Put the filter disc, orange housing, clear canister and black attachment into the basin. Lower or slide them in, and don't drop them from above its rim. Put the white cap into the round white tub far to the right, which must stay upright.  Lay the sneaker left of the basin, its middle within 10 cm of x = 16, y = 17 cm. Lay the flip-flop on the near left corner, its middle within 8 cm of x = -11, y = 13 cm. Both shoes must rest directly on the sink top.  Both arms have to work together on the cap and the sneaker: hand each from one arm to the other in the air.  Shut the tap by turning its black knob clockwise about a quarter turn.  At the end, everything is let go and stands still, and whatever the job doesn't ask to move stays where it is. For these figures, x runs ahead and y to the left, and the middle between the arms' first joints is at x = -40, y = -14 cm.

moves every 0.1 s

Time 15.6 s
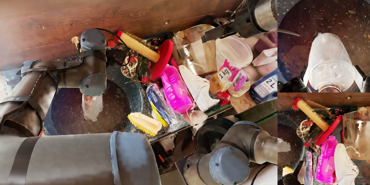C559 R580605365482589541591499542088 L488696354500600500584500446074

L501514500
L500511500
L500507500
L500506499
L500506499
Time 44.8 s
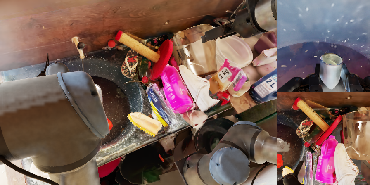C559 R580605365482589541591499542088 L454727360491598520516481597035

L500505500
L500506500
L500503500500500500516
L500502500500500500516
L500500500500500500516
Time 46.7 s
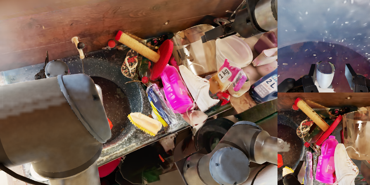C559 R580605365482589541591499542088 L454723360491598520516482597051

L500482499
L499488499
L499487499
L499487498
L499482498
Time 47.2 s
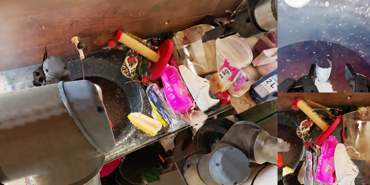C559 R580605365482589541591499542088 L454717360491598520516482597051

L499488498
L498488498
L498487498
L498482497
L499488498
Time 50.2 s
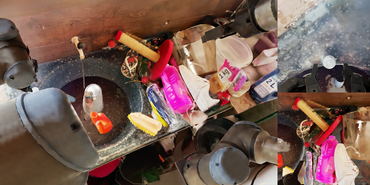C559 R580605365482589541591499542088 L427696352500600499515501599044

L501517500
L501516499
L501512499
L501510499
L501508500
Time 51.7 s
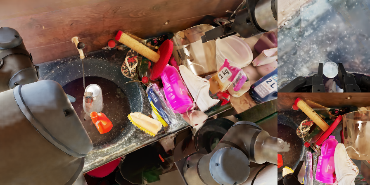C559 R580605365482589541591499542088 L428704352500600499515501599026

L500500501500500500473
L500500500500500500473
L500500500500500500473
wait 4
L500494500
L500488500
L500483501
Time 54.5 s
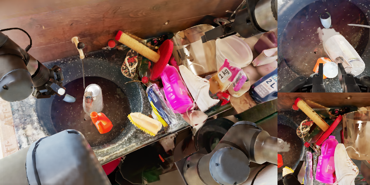C559 R580605365482589541591499542088 L462681342543590510548468582026

L562459483521518478490
L560456484523516479490
L555455485524514480490
L550455487525512482490
L544456489525509484490
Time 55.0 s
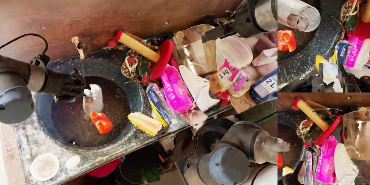C559 R580605365482589541591499542088 L488660335572564525548427549026

L538458491524506486490
L531462493522504488490
L524467495519502490490
L517473496516501493490
L512480497512500495490
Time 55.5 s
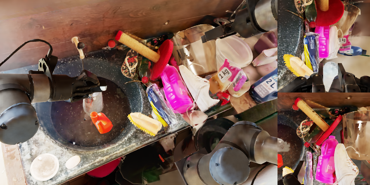C559 R580605365482589541591499542088 L500644332583542538536409521026

L507488498508500497490
L503496499503500498490
hold
hold
hold
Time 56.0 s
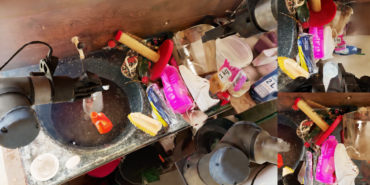C559 R580605365482589541591499542088 L502642332584538540534407517026

hold
R496502500500498500500
R485507500499494501500
R468515500497487502500
R451523499496480504500
R438529497495473506500
R430533493496468508500
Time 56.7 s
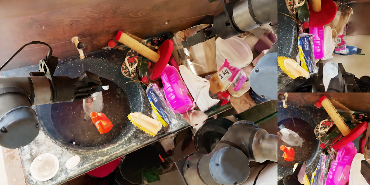C559 R561613364466589530575506566088 L502643332584538540534407517026

R425535489497464509500
R423535483499461511500
R424534477500460514500
R429532472501460516500
R436529468503461518500
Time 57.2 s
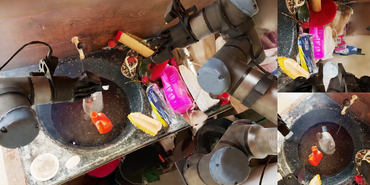C559 R530627357441581503527516595088 L502643332584538540534407517026

R445524466505462519500
R454520464505465520500
R464516465505469520500
R473513467505474519500
R482509472505479516500
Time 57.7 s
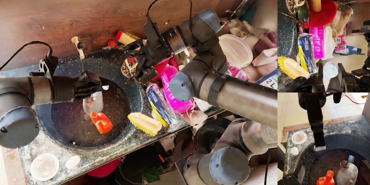C559 R509636340425559471468506594088 L502643332584538540534407517026

R488506478503485512500
R493503487502491507500
R497502494501496503500
R499501498
hold
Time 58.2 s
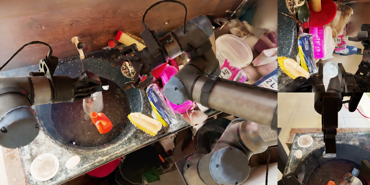C559 R507637335424553464457500590088 L502643332584538540534407517026

hold
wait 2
R497503498500500500480
R494504497500500500480
R492506496500500500481
R492505496500500500495
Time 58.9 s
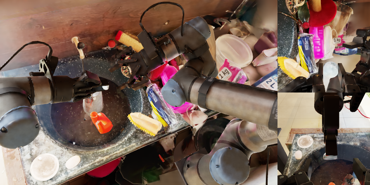C559 R505638334424553464457500590067 L502643332584538540534407517026

R493505496
R493504497
R495504498
R496503498500500500480
R496503498500500500480
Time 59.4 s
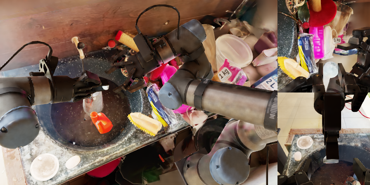C559 R502640333424553463457500590060 L502643332584538540534407517026

R496503498500500500480
R496503498
R497503498
R497502498
R497502499
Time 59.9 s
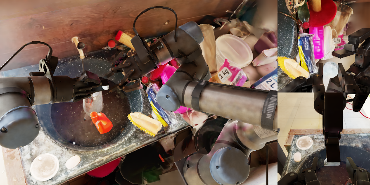C559 R500641332424553463457500590048 L502643332584538540534407517026

R497502499
R497502499
R498502499
R498502499
R498502499
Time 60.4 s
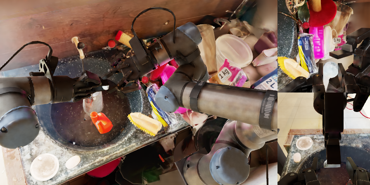C559 R499642331424553463457500590048 L502643332584538540534407517026

R498501499
R498501499
R498502499
R498502499
R498502499
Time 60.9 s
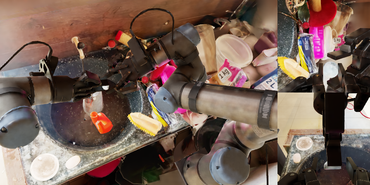C559 R499642331424553463457500590048 L502643332584538540534407517026

R498501499
R499501499500500500460
R500501500500500500460
R500501500500500500460
R500500500500500500468
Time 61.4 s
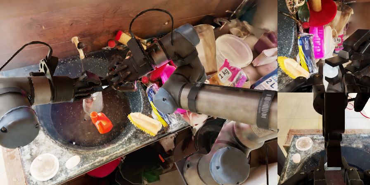C559 R498643330424553464457500590027 L502643332584538540534407517026

R500500500499500500473
R500500500499500500473
R500500500500500500473
hold
hold
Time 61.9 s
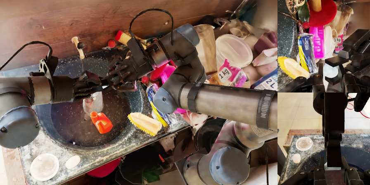C559 R498643330424553463457500590027 L502643332584538540534407517026

hold
hold
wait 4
L500499500500500500529
L500499500500500500529
L500499500500500500529
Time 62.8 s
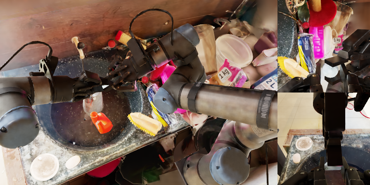C559 R498643330424553464457500590027 L502642332584538540534407517040

L500500500500500500521
L500500500500500500509
hold
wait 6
R502498501 L495498498
R504497502 L490496495
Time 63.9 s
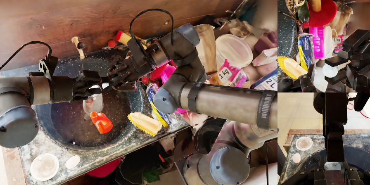C559 R498643331424553464457500590027 L501642332584538540534407517056

R506496503 L486494493
R505495503 L488494494
R507494505 L489498493495498501500
R509492506 L490501491490496502500
R511492508 L492506490484494502509
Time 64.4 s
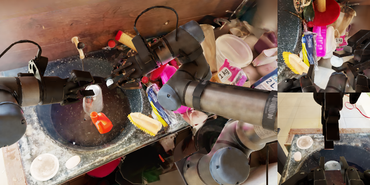C559 R501641332424553464457500590027 L496641329582541539534409523056

R510492508 L496509491483493502509
R506494506 L499508494487495501509
R505494505 L500507494488496501506
R506495505 L500506494488496501506
R507495506 L499506494487495501505
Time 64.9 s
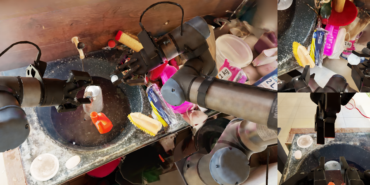C559 R505638335424553464457500590026 L494644326578551536533417546070

R506495506 L500506494489496502506
R505495506 L500507495489496501506
R505495506 L500506495490496501506
R504496505 L499504496491496501500
R504496504 L500504496492497501505
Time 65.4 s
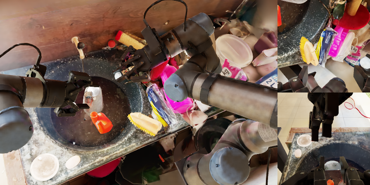C559 R508637337424553463457500590026 L494647323575559532531428562076

R503496504 L500504496492498501505
R503496504 L500504497493498501505
R503497503 L500503497494498501500
R503497503 L500503498494498501500
R502497503 L500503497495498500500
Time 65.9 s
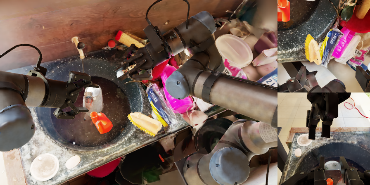C559 R509636339424553464457500590026 L494648322573563528529435570081

R501498503 L500502498496498500500
R502498502 L500503498496499500506
R502498502 L500502498496499501506
R502497502 L500502498496499501506
R501498502 L500502498497498500500
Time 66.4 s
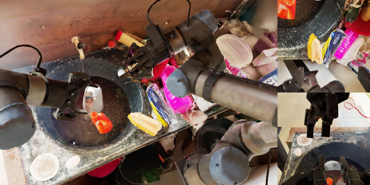C559 R510635339424553463457500590026 L493649321571565526528440575087

R501498502 L500503498497499500500
R502498503 L500503498496499500500
R502497503 L500503498496499500500
R502497503 L500502498496499500500
R501497502 L501502498496499501500
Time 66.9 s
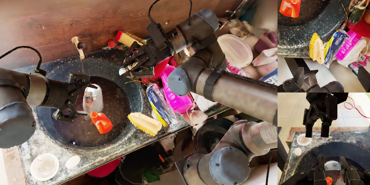C559 R511634340424553463457500590026 L493650320571567523526444579087

R501498502 L501502498496499501500
R501498502 L500502499497498500500
R501498501
hold
hold
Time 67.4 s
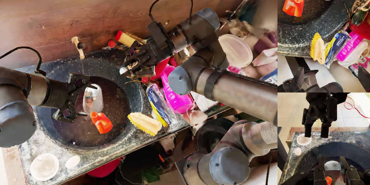C559 R511634341424553464457500590026 L493650320570567523525447581087

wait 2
R503501509500502499490
R511503531500508495490
R526507562501517490490
R547509591501526484490
R574510610501532480490
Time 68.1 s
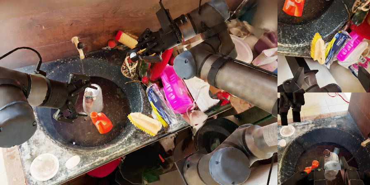C559 R523636365425564482479503598026 L493650320570567522525447581087

R603508618500537477490
R575505576500525484490
R593502571499527483490
R623500569497532480490
R610498560498528483490
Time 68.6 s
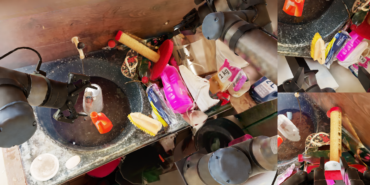C559 R564637401445583511525504597026 L493650320570567522525447581087

R618497542496527483490
R637493530494530481490
R622493525495527484490
R615491507495524485490
R617489495494523486490
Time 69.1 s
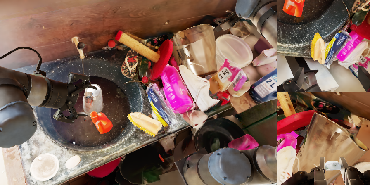C559 R622634414478595521565498576027 L493650320570567522525447581087

R603488495495520487490
R582490488495516490490
R568491485495514492490
R569490484496514492490
R529497492498506496490
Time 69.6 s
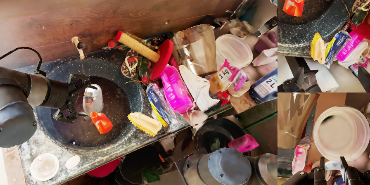C559 R659629409498598517581492558027 L493650320570567522525447581087

R507500498
hold
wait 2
R502513507499500500490
R507546523496500500490
R514590541492500500490
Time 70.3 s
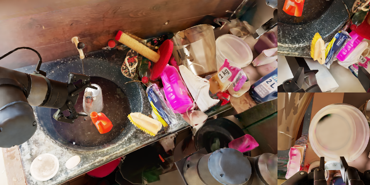C559 R661638414498599515582493557027 L493650320570567522525447581087

R518627546489500499490
R517641538489500499490
R514629524490500499490
R509592511493500499490
R504544503496500499490
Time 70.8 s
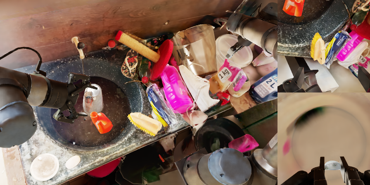C559 R667690427500600500581500558027 L493650320570567522525447581087

R501512501
hold
hold
hold
R500507500
R500512500
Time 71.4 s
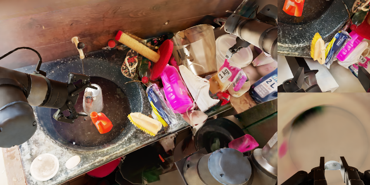C559 R667692427500600500581500558027 L493650320570567522525447581087

R500515499
R500514499
R500512499
R500510499
R500508499
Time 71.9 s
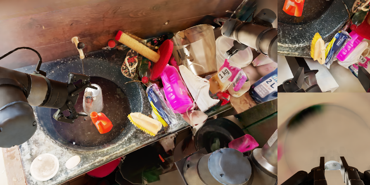C559 R667697427500600500581500558027 L493650320570567522525447581087

R500508499
R500508499
R500508499
R500505499500500501517
R500503499500500501517
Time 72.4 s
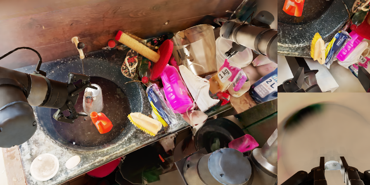C559 R667700427500600500581500558029 L493650320570567522525447581087

R500501499500500500517
R500501499500500500513
hold
hold
hold
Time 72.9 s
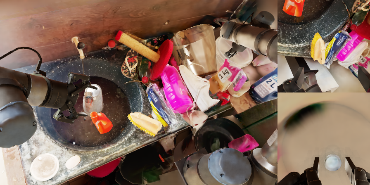C559 R667700427500600500581500558044 L493650320570567522525447581087

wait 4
R500494500500500500510
R500488500500500500510
R500488501500500500510
R500486502500500500511
R500485501500500500510
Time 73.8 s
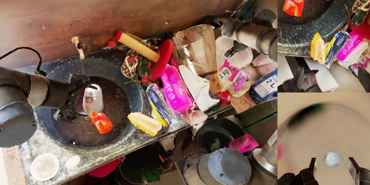C559 R667698427500600499581501558054 L493650320570567522525447581087

R500486501501500500510
R500492501
R500497501
hold
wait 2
R499484500
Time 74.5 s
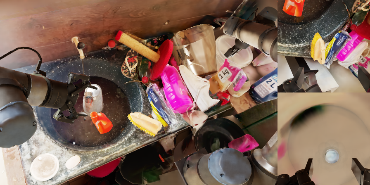C559 R667694427500600500581500558064 L493650320570567522525447581087

R497446498504500500500
R493397492508500500500
R488362479511500501500
R484354466511500501500
R484373460510500501500
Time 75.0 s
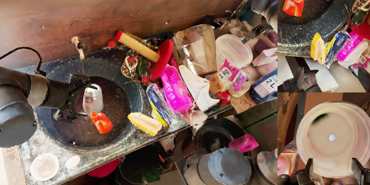C559 R663644418499599513582494558064 L493650320570567522525447581087

R488415468507500500500
R494462484503500500500
R498491496
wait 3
L500501499499500501500
L499504498497499501500
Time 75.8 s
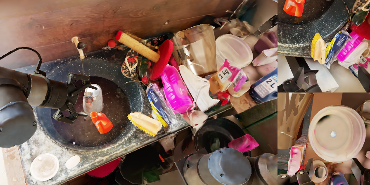C559 R661629412499599517582491557064 L493651319570568522525448581087

L498508495495497502500
L496513493492494502500
L494517489489492504500
L491521488487490504500
L489524485486488505500
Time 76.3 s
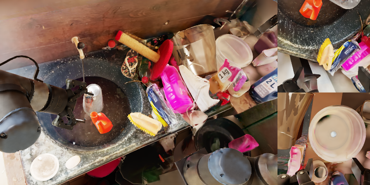C559 R661629412498599517582491557064 L490658315564574519518462591087

L488526484485486506500
L486527482483483507500
L485529481483482508500
L483530479482480509500
L481530479483478510500
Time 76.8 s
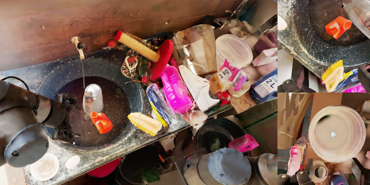C559 R661629412499599517582491557064 L483671307550586513494489599087

L480529479483476510500
L480528478485476510500
L478526478485475511500
L477525477486474511500
L477523478488473512500
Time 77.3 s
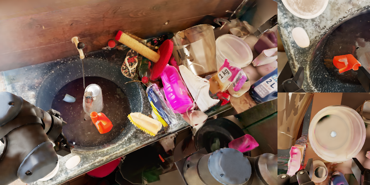C559 R661629412499599517582491557064 L473683297530595507455508589087

L478521478490474511500
L479518480491475511500
L480516480492476510500
L481514482493477511500
L483512483495479510500
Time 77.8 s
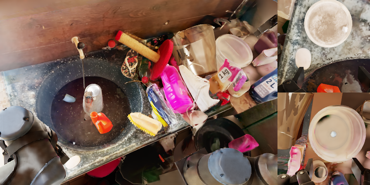C559 R661629412499599517582491557064 L464691288512599502424508564087

L485510485496481509500
L488507487498484507500
L489505489498487506500
L492504492499491505500
L495503495499494503500
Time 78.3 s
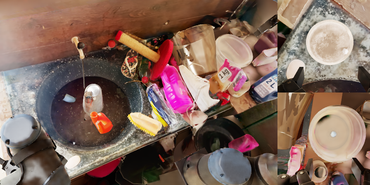C559 R661629412499599517582491557064 L459694283501600500411501546087

L498501498
hold
hold
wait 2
L500506500
L500512500
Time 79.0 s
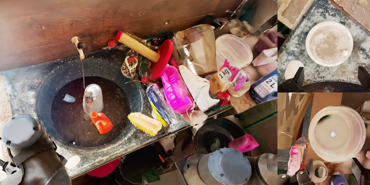C559 R661629412499599517582491557064 L458695283500600500410500544087

L500517499
L500511499
L500511499
L500512500
L500517500
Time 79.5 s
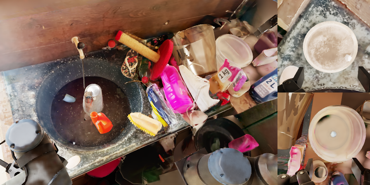C559 R661629412499599517582491557064 L458701282500600500410500544087

L500511500
L500508499
L500506499
L500507500
L500507500
